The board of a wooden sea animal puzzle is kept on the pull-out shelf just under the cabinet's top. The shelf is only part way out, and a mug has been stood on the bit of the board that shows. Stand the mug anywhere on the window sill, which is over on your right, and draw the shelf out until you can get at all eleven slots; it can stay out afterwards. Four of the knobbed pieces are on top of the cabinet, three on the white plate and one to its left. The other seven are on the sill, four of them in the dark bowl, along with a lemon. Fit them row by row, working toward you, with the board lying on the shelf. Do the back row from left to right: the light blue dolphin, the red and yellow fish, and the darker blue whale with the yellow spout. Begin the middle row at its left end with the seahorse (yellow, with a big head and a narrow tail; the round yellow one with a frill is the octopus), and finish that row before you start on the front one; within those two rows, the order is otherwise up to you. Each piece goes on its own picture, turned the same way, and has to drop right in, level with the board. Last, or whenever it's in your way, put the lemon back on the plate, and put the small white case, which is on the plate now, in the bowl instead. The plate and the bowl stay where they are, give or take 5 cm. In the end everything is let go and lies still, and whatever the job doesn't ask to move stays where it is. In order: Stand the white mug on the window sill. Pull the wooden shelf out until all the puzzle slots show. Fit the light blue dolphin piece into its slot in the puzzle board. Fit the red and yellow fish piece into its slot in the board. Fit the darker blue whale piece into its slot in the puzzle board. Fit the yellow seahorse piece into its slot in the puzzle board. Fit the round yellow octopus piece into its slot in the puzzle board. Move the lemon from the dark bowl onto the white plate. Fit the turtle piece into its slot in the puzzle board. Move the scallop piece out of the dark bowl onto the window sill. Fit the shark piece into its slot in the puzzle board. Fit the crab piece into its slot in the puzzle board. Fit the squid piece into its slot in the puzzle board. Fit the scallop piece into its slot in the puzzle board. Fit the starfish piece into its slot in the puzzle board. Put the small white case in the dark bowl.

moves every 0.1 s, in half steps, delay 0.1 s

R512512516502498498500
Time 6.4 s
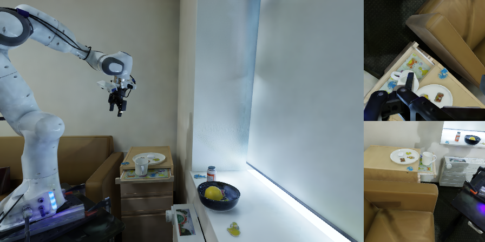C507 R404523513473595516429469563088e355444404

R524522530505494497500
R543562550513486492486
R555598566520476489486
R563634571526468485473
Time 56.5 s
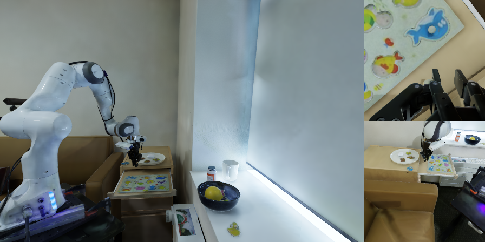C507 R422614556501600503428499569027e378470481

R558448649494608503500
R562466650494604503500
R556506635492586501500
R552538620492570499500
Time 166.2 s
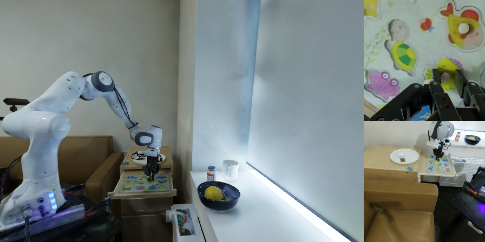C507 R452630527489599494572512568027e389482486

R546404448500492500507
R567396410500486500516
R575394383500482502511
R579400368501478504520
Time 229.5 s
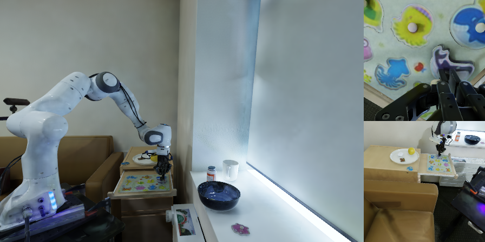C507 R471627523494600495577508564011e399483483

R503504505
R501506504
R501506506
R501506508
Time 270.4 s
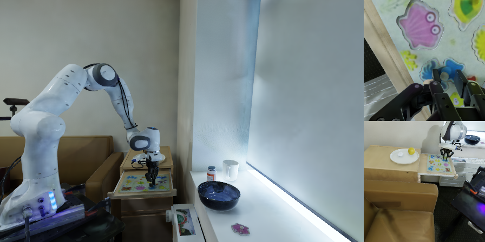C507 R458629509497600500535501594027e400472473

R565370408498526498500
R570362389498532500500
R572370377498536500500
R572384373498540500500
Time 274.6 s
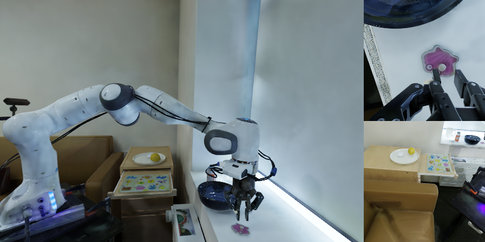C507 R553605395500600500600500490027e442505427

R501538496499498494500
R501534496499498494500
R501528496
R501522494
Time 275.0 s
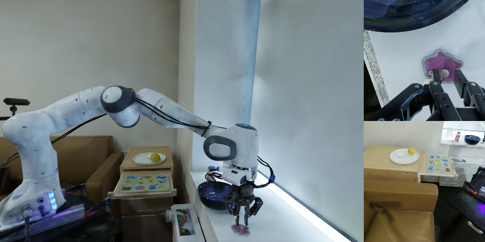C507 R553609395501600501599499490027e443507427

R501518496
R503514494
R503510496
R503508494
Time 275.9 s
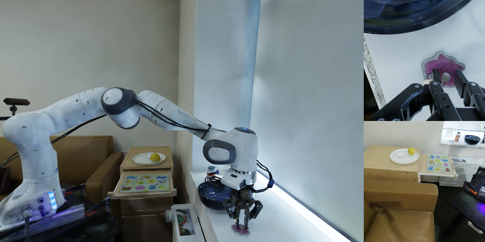C507 R554612395502600500599498490027e443509426

R498502498498496498473
R498500500500498500476
R498498502500500500485
R496498501500500500489
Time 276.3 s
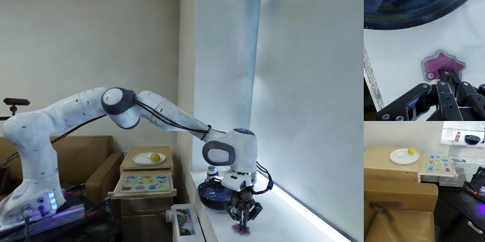C507 R554613394503600500600497491011e443509427

R496498501500500500489
R495498503500500500489
R495498503
R495498503
R496498501
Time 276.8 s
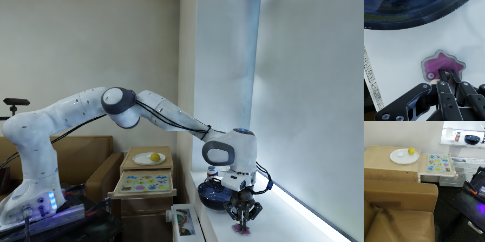C507 R554613394503600500600497491011e443508427

hold
hold
hold
hold
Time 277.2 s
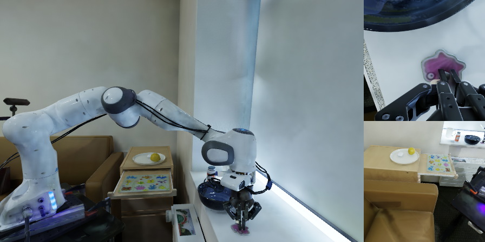C507 R553613394503600500600497491011e443508427

hold
R502494498
R502488498
R502464500500496502490
R502440500500492502490
R491396507500472502490
R480362511497452504490
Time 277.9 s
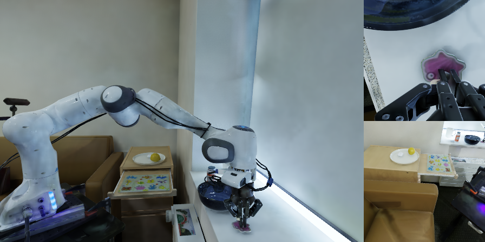C507 R555607395505600501600495496011e441503428

R449348533495434507490
R422346556495422509490
R387380585495410509490
R362412604495404509490
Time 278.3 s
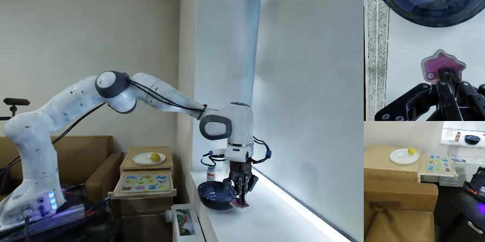C507 R552588400505600500596496527011e437491431

R347452614495398509490
R343478614495392507490
R345500614497386506490
R349510610497382504490
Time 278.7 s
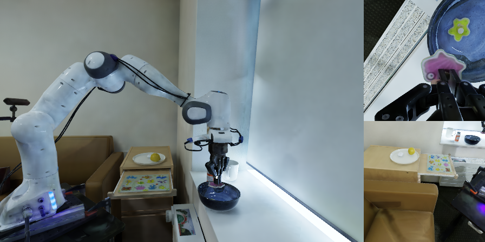C507 R533581419500600499569501572011e423471439

R356512607500380502490
R362508604500380502490
R369506601500378502490
R377504598500378500490
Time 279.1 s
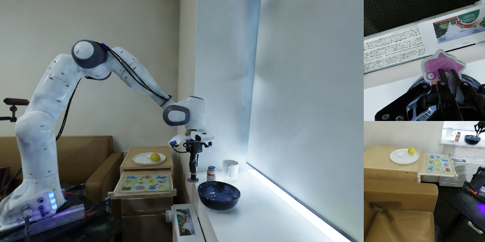C507 R508586440496600499505501600011e409459440

R382506595500378500490
R388508594502380498490
R392512594502380498490
R396518595502380498490
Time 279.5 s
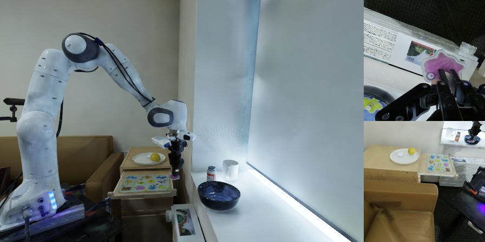C507 R488591458495600498444498583011e400453439

R398524597502380500490
R402532597502382500490
R406540598504386501490
R412548599504388501490
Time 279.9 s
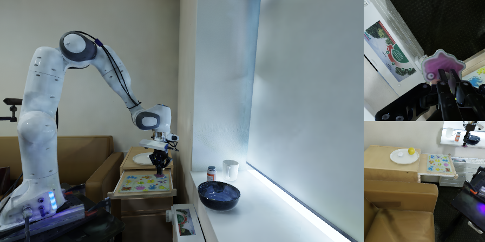C507 R468597475493600497406494534011e395451441

R416558597504394499490
R422570598504396499490
R428582597504404499490
R432594598504410501490
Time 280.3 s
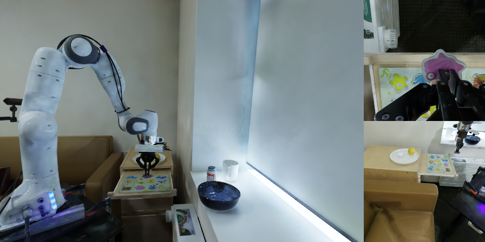C507 R449606490493600496403492479011e395453447

R447592592504424501490
R458590585504436501490
R482578568502456498490
R503570555502470498490
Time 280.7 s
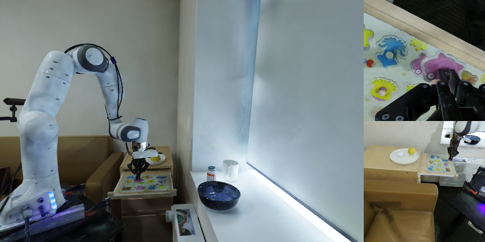C507 R436617500492600495415491448011e398457454

R523556539502484498490
R534544529503492496490
R539534524
R539526522
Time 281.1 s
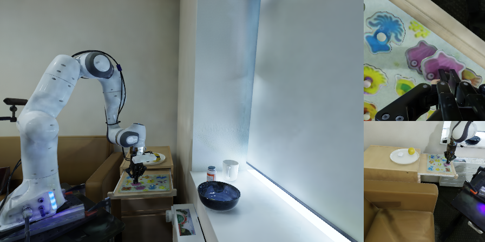C507 R433624504492600495422491439011e401462459

R540520520
R540518520
R540516518
R540514518
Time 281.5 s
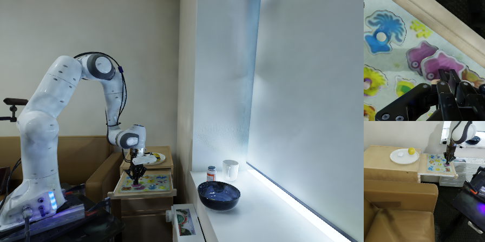C507 R433625504492600495422491438011e402463460

R540512518
R540512518
R538512517
R535512513
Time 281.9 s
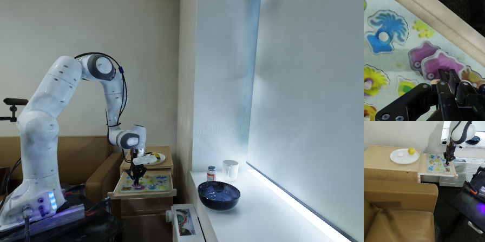C507 R434626505493600496422492438011e402464461

R525510508
R516506504
R506502503
hold
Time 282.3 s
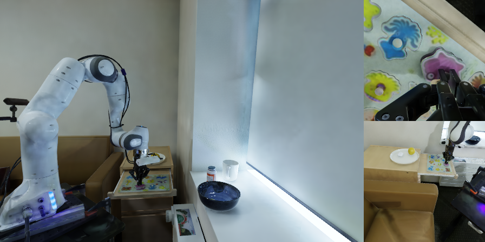C507 R438627506494600496422493438011e404466462

R496496499
R494494499
R494494499
R494494499
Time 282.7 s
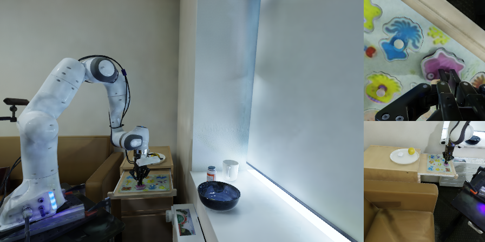C507 R439628506494600496421493439011e404466462

R494494499
R494494499
R494494499
R494494499
R496494499
R496494497
R496496497
R498498498
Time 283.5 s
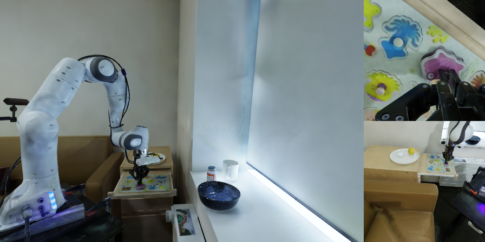C507 R438627506494600496421493439011e404466462

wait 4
R502502498
R504502499
R504504499
R504504499
R504506499
R504506499
R504508499
R504510499
R504510499
R504512499
R504512499
R504512499
R504514499
R504514499
R504514499
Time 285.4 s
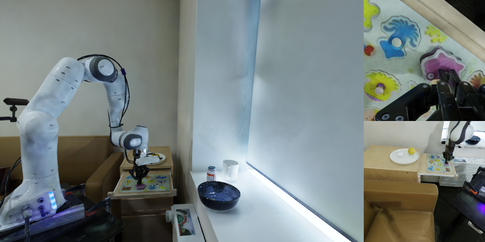C507 R438627506494600496421493439011e404465462

R506512499
R506510501
R506506501
R506504503
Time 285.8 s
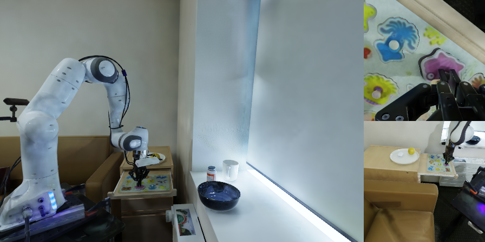C507 R438629505494600496421493439011e405466462

R505502505
R504502503
hold
hold
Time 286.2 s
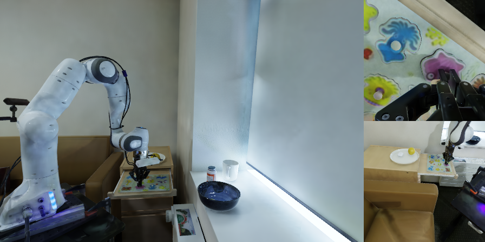C507 R438629506494600496421493439011e405467463

R502502500
R502504500
R502504500
R500506500
R500506500
R500506498
R500506498
R500506498
R500506498
R500506498
R500506498
R500506498
R500506498
R500502498
R500498498
R500494498
R500488498
R500482498
R500478498
R500480498
R500480498498498500490
R500482498
R500482498
R498482498
R496482497
R496482497
R496484497
R496484497
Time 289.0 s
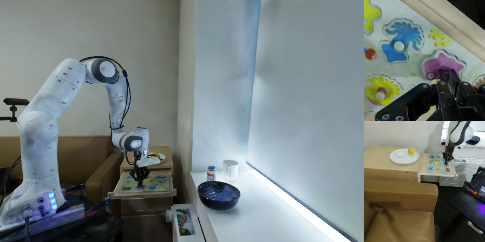C507 R439629506494600496421493439011e405467462

R496486497
R496490497
R497496495
R495500495
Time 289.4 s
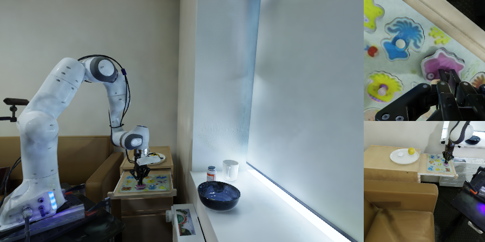C507 R439627506494600495422493438011e404466462

R495502495
R496502497
hold
hold
